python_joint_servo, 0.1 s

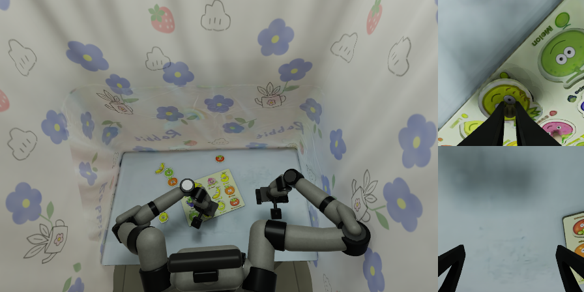R joints -1 104 -1 -139 -35 -53 -52, 304 -271 136, 1 0 -100, 1 100 0, 89. L joints -30 34 -56 -111 -58 -63 -83, 302 21 38, 0 0 -100, 50 87 0, 10. Camera -98 -44 1299, 52 -1 -85, -6 -100 -2
right.servo_j([-0.020, 1.814, -0.015, -2.422, -0.615, -0.920, -0.908])
right.gripper.move(0.089)
left.servo_j([-0.525, 0.598, -0.982, -1.941, -1.010, -1.092, -1.445])
left.gripper.move(0.010)

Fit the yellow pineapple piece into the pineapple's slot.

left.servo_j([-0.525, 0.586, -0.979, -1.922, -1.034, -1.104, -1.405])
left.gripper.move(0.000)
